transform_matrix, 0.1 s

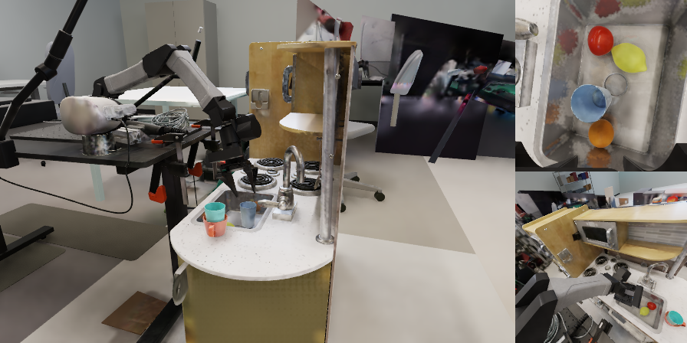R 556 -79 11, 31 -27 -91, -95 -18 -26, 55. Camera 884 -943 389, -30 90 -32, 95 32 0
matrix: 0.097 -0.947 0.307 0.556 -0.945 -0.184 -0.271 -0.079 0.313 -0.264 -0.912 0.011; gripper: 0.055

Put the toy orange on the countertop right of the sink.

matrix: 0.104 -0.947 0.303 0.558 -0.944 -0.190 -0.268 -0.082 0.312 -0.258 -0.914 -0.004
